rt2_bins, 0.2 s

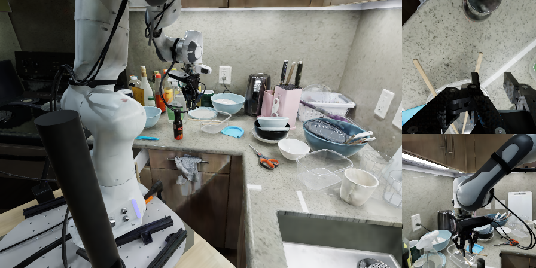R 521 227 147, -7 1 -100, 13 99 0, 36. Camera -192 -524 544, 64 61 -47, 69 -72 0

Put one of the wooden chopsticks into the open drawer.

0 128 128 122 129 132 120 154
